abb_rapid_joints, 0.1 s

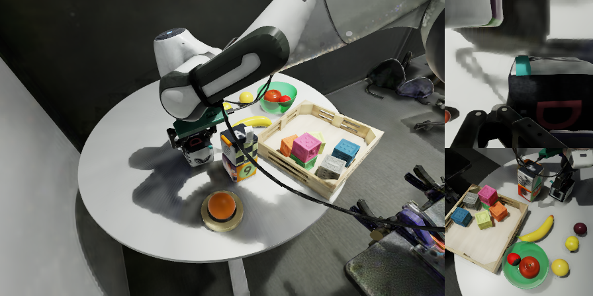R joints 32 64 2 -58 -2 122 35, 653 424 56, 0 0 -100, 1 100 0, 81. Camera 164 528 547, 65 -25 -72, -44 -89 -9
MoveAbsJ [31.9,63.9,1.9,-57.8,-2.1,122.2,35.4], vmax, fine, tool0;
g_MoveTo 80.7;

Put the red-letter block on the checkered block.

MoveAbsJ [31.7,57.2,2.0,-62.0,-2.0,119.6,35.4], vmax, fine, tool0;
g_MoveTo 40.1;
